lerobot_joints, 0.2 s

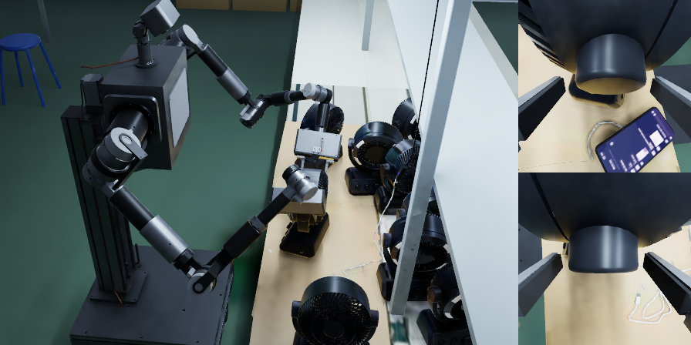R joints 141 -71 -113 -91 61 108 -46, 495 -176 171, 12 46 -88, 99 -10 9, 66. L joints -129 -87 132 -91 -60 89 39, 518 36 171, -10 -65 -76, -99 10 5, 68. Camera 501 -1561 1284, -8 82 -56, 99 10 0
{"right_j1.pos": 141.1, "right_j2.pos": -71.2, "right_j3.pos": -113.0, "right_j4.pos": -90.6, "right_j5.pos": 61.1, "right_j6.pos": 107.9, "right_j7.pos": -45.8, "right_grip.pos": 81, "left_j1.pos": -128.6, "left_j2.pos": -87.4, "left_j3.pos": 131.7, "left_j4.pos": -91.2, "left_j5.pos": -60.1, "left_j6.pos": 88.7, "left_j7.pos": 38.7, "left_grip.pos": 83}

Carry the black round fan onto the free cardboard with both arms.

{"right_j1.pos": 141.0, "right_j2.pos": -71.2, "right_j3.pos": -113.1, "right_j4.pos": -90.5, "right_j5.pos": 61.1, "right_j6.pos": 107.8, "right_j7.pos": -46.0, "right_grip.pos": 32, "left_j1.pos": -128.5, "left_j2.pos": -87.4, "left_j3.pos": 131.8, "left_j4.pos": -91.1, "left_j5.pos": -60.0, "left_j6.pos": 88.5, "left_j7.pos": 38.8, "left_grip.pos": 33}
